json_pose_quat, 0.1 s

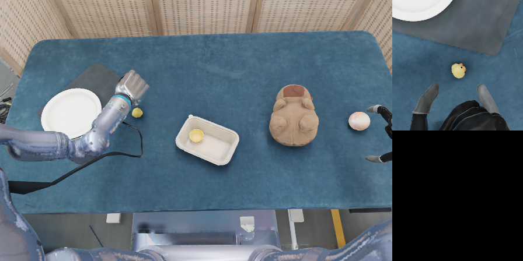R 305 -406 231, 42 45 -79, 89 -5 45, 102, tips -9 66 143, -14 158 146, -23 84 87, -35 87 69, -52 89 61. L 497 230 92, 0 0 -100, 92 -38 1, 60, tips 31 90 125, 48 140 140, 41 86 80, 48 89 59, 62 90 47. Camera 12 7 844, 45 2 -89, 0 -100 -2
{"right": {"position": [0.305, -0.406, 0.231], "rotation": [0.000, 0.645, 0.691, 0.327], "gripper": 0.102, "thumb": [-0.009, 0.066, 0.143], "index": [-0.014, 0.158, 0.146], "middle": [-0.023, 0.084, 0.087], "ring": [-0.035, 0.087, 0.069], "little": [-0.052, 0.089, 0.061]}, "left": {"position": [0.497, 0.230, 0.092], "rotation": [0.003, 0.832, 0.555, 0.001], "gripper": 0.060, "thumb": [0.031, 0.090, 0.125], "index": [0.048, 0.140, 0.140], "middle": [0.041, 0.086, 0.080], "ring": [0.048, 0.089, 0.059], "little": [0.062, 0.090, 0.047]}}

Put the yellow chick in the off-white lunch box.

{"left": {"position": [0.497, 0.234, 0.088], "rotation": [-0.001, 0.830, 0.558, 0.001], "gripper": 0.066, "index": [0.048, 0.139, 0.139]}}
